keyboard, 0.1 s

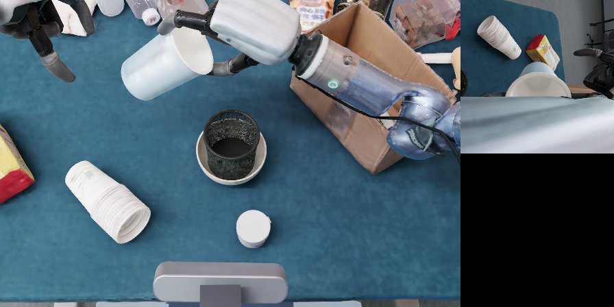R -48 563 407, -77 63 -9, -63 -76 17, 74, tips -17 84 130, -31 148 144, -34 76 91, -46 75 79, -60 76 58. L -199 579 416, 63 74 -25, 11 24 97, 84, tips 6 77 132, 18 154 138, 25 79 87, 42 76 78, 55 79 64. Camera 859, 1 91 42, 100 -1 0

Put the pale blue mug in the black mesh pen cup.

R> d4 f4 s3 i1 q2 l4 x45 L> f1 z7
